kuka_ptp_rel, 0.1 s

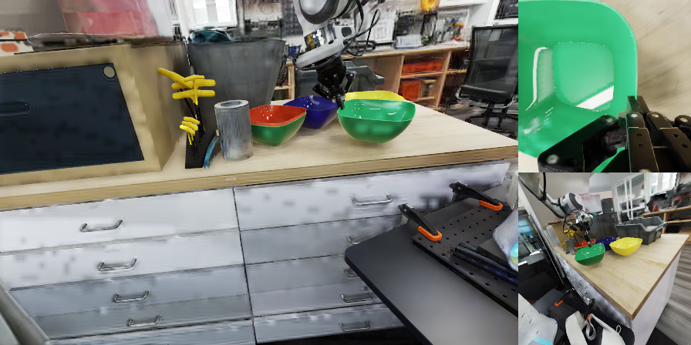R joints 0 11 12 -117 -13 110 71, 498 57 111, -26 -22 -94, 77 55 -34, 3. Camera -102 584 311, 82 -33 -47, -41 -91 -8

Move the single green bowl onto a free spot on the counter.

PTP_REL {A1 0.05, A2 0.07, A3 -0.01, A4 0.14, A5 0.07, A6 -0.23, A7 -0.05}
GRIP(0.4)
